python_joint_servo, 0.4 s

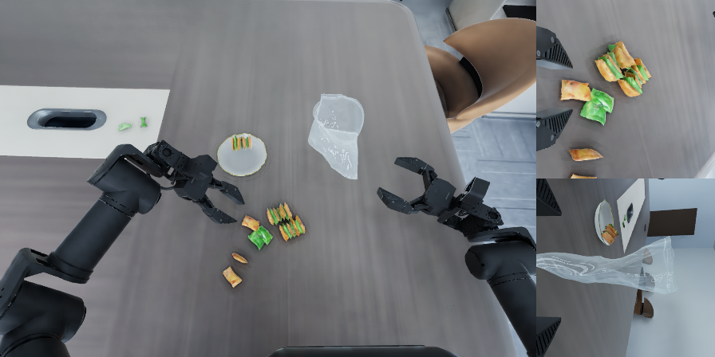R joints 9 -45 1 -89 -41 -9 52, 489 -268 95, 60 79 -16, 80 -60 0, 108. L joints -40 48 -43 -92 9 7 -87, 395 139 63, -24 -62 -75, -93 37 -1, 47. Camera 161 54 756, 43 -1 -90, -2 -100 0
right.servo_j([0.165, -0.792, 0.009, -1.557, -0.707, -0.164, 0.902])
right.gripper.move(0.108)
left.servo_j([-0.691, 0.846, -0.756, -1.600, 0.162, 0.116, -1.518])
left.gripper.move(0.047)

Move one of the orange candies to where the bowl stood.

left.servo_j([-0.652, 0.806, -0.826, -1.614, 0.127, 0.131, -1.425])
left.gripper.move(0.046)
